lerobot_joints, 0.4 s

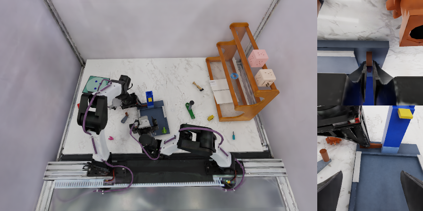R joints 78 126 60 63 69 -3, 246 114 84, 98 17 -4, 17 -98 9, 85. L joints -12 113 76 -48 15 -111, 365 150 34, 3 -27 -96, 99 15 -1, 8. Camera -167 28 953, 50 0 -87, -1 -100 -1
{"right_j1.pos": 77.9, "right_j2.pos": 125.9, "right_j3.pos": 59.6, "right_j4.pos": 62.5, "right_j5.pos": 68.8, "right_j6.pos": -2.6, "right_grip.pos": 99, "left_j1.pos": -12.2, "left_j2.pos": 112.5, "left_j3.pos": 76.1, "left_j4.pos": -48.2, "left_j5.pos": 14.6, "left_j6.pos": -111.4, "left_grip.pos": 9}

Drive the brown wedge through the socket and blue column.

{"right_j1.pos": 77.9, "right_j2.pos": 125.9, "right_j3.pos": 59.6, "right_j4.pos": 62.5, "right_j5.pos": 68.8, "right_j6.pos": -2.6, "right_grip.pos": 100, "left_j1.pos": -14.3, "left_j2.pos": 113.6, "left_j3.pos": 78.1, "left_j4.pos": -48.5, "left_j5.pos": 14.0, "left_j6.pos": -113.6, "left_grip.pos": 0}
